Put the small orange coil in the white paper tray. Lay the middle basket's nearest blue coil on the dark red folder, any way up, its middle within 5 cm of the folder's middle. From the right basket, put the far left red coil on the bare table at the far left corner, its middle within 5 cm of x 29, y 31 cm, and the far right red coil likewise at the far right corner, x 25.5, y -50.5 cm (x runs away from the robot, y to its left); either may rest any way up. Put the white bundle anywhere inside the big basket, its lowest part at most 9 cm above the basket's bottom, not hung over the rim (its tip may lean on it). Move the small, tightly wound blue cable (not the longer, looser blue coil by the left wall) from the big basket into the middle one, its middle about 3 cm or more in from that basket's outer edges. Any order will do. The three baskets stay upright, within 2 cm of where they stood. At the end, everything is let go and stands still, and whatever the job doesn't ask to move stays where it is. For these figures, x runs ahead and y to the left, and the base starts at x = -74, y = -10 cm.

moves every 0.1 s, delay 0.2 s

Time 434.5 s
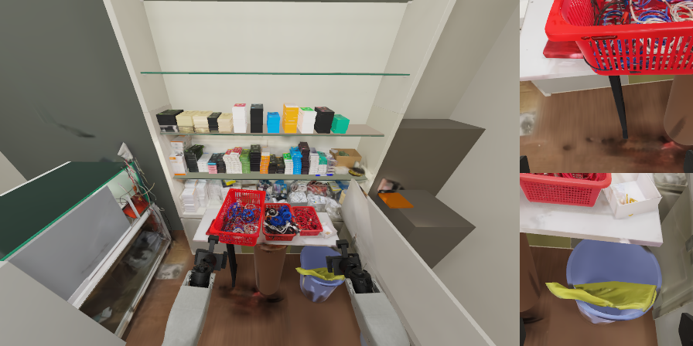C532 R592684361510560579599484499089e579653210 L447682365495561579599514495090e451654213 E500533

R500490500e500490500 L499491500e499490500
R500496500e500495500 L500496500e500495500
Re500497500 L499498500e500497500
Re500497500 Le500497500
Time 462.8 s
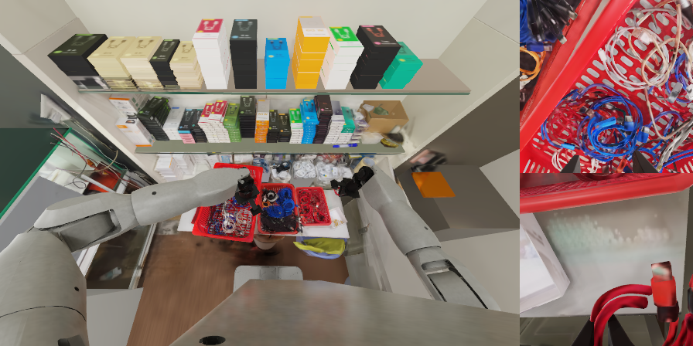C559 R607714337481598496508506599007e616635234 L490685322501600500419501442031e396606273 E500560

R498531500 L561500484496474501500
R501519503 L549512487497480500500
R501511506 L537524489498487500500
R501504505501500499522 L517528492498494500500
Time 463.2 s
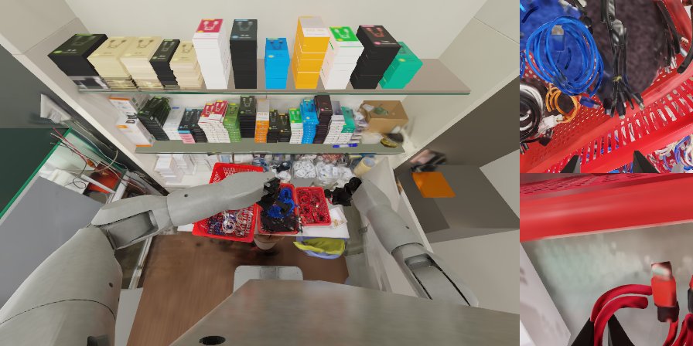C559 R604730334480598493508509599007e611637237 L509686316499600495442496419031e410615275 E500560

R501501503501500499522 L503525494
R500499502501500500517 L499513497
L499504498
L500499500
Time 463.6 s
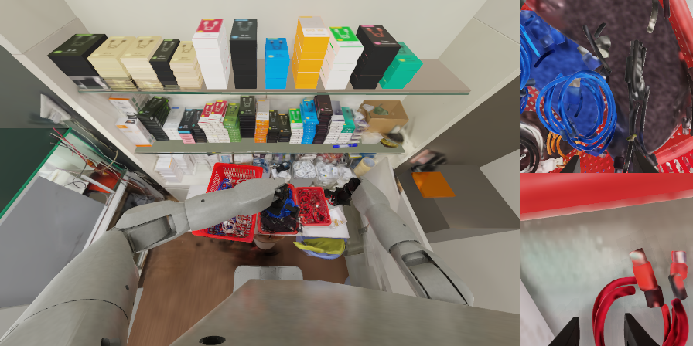C559 R605732335481598494508508599027e610637238 L515697313499600493450493414031e419622273 E500560

L500498501
L501498501
L501498501
L501498500
L500498500
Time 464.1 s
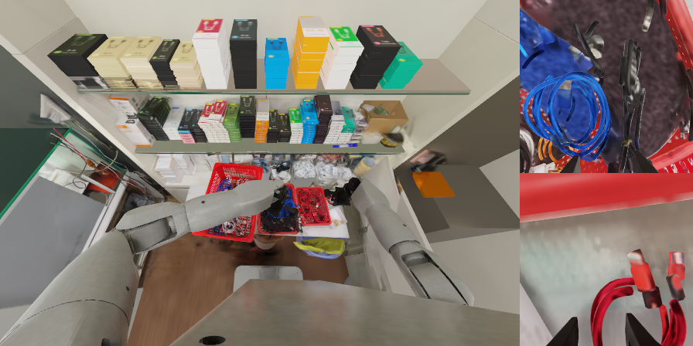C559 R605732335481598494508507599027e610637238 L515697312499600493449493414031e419622273 E500560

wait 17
R500483500 L500511501
R500468500 L501523503500501500500
R501468501 L501524502
R507469500 L501520498
R504466498 L502518496499501500500
